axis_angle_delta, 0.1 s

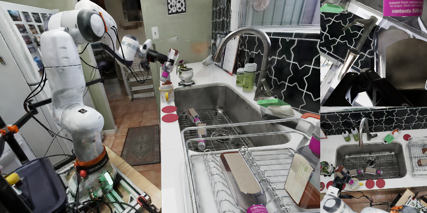R 627 42 477, 40 -84 -37, 70 54 -47, 59. Camera -119 -617 675, 60 67 -44, 70 -71 -13

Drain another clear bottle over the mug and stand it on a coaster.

position: 0.3 0.1 -0.2; rotation: 0.76 -0.11 0.64 0.7; gripper: 2.0
